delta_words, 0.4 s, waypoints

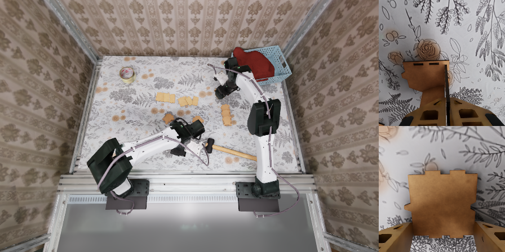R 201 837 495, -12 98 16, 80 0 60, 52. L -39 793 165, -5 100 1, -25 0 -97, 2. Camera 850, 1 94 33, 100 -1 0

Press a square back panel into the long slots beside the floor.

R close 10 L right 1 up 1 tipleft 1 open 16
